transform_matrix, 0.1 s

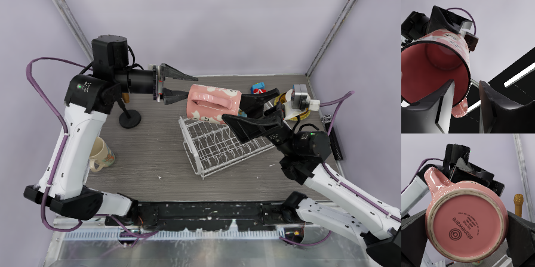R 182 -52 466, 37 71 60, 93 -24 -29, 86. L 222 44 493, 12 -96 -23, 61 -11 78, 33. Camera -113 16 856, 49 2 -87, -1 -100 -2
right matrix: 0.060 0.926 0.374 0.182 -0.660 -0.244 0.710 -0.052 0.749 -0.289 0.596 0.466; gripper: 0.086
left matrix: 0.780 0.615 0.120 0.222 0.237 -0.112 -0.965 0.044 -0.580 0.781 -0.233 0.493; gripper: 0.033

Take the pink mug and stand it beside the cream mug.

right matrix: 0.059 0.926 0.373 0.182 -0.661 -0.244 0.710 -0.052 0.748 -0.288 0.597 0.466; gripper: 0.060
left matrix: 0.771 0.623 0.131 0.230 0.242 -0.096 -0.966 0.033 -0.589 0.776 -0.225 0.488; gripper: 0.034
